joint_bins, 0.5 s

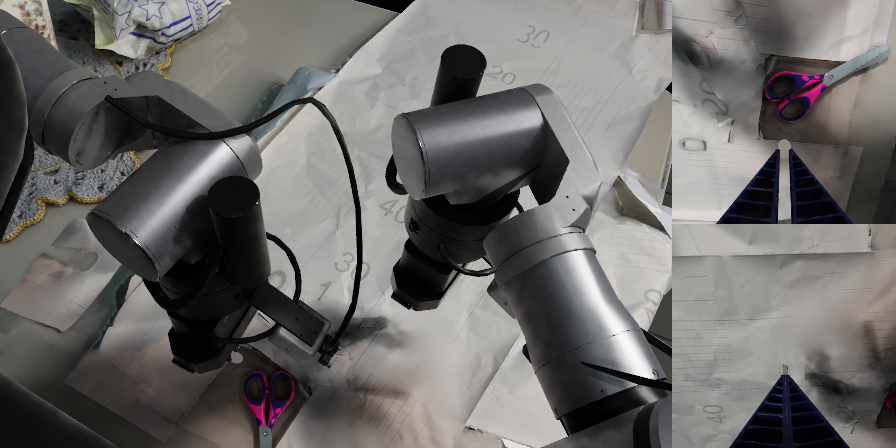R joints -62 -38 42 -84 -62 93 54, 431 -130 45, 4 2 -100, -99 12 -4, 3. L joints -83 36 -79 -110 75 82 82, 273 18 45, 0 -4 -100, -100 -5 0, 11. Camera 64 -226 711, 50 28 -82, 49 -87 0

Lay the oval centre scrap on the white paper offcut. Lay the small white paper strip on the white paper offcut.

130 129 144 94 122 129 164 0 145 167 132 99 121 128 142 18
